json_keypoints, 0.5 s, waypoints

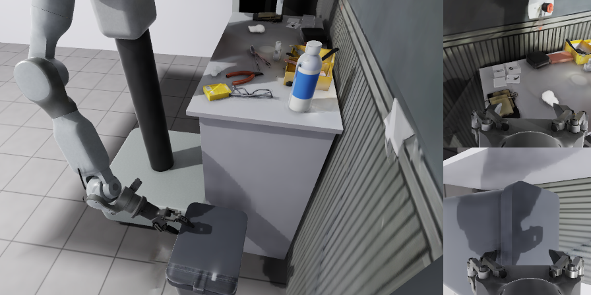R 288 -509 -371, 81 -3 -58, 58 -1 81, 89. L 298 449 215, 77 -30 -57, -37 -93 -1, 89. Camera 479 -927 477, -11 70 -71, 99 16 0
{"right": {"points": [189.9, -505.4, -301.4, 255.9, -508.2, -415.6, 319.3, -509.3, -326.4]}, "left": {"points": [206.3, 485.3, 283.3, 278.0, 398.5, 214.7, 318.8, 500.0, 216.0]}}

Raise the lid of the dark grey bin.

{"right": {"points": [191.1, -524.1, -241.7, 255.3, -513.5, -356.5, 317.8, -544.6, -272.2]}}
